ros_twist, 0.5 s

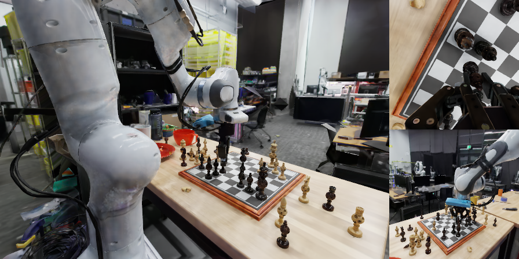R 422 47 89, 0 0 -100, 86 51 0, 20. Camera -109 -381 387, 65 72 -24, 75 -67 0

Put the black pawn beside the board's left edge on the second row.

twist: {linear: {x: 0.001, y: -0.001, z: -0.027}, angular: {x: 0.00, y: 0.00, z: 0.00}}
gripper: {position: 0.000}
